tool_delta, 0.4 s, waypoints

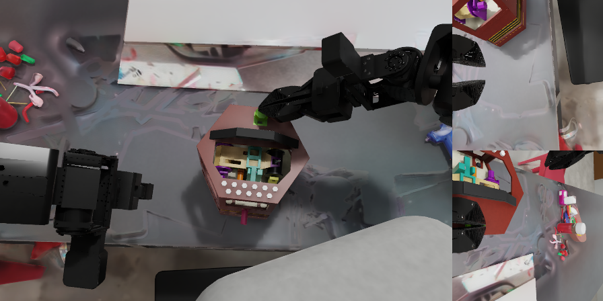R 72 667 303, -77 63 9, 11 -1 99, 0. L -165 690 151, 4 98 20, -99 1 12, 18. Camera 914, 0 95 31, 100 0 0

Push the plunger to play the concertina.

R495498501500499501500 L500500500500500500499
